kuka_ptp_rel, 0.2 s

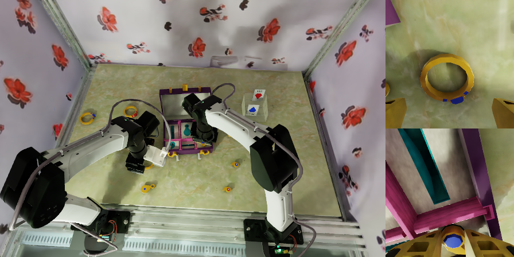R joints 40 121 96 -65 1 51, 311 -48 52, 1 -1 -100, -19 -98 1, 18. L joints -31 90 56 -57 -1 71, 222 180 50, 0 2 -100, -99 17 1, 77. Camera -21 -15 784, 47 2 -88, 6 -100 1

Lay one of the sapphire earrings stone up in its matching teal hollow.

R: PTP_REL {A1 -0.01, A2 0.10, A3 0.28, A4 -0.16, A5 -0.03, A6 -0.02}
R: GRIP(12.1)
L: GRIP(78.0)
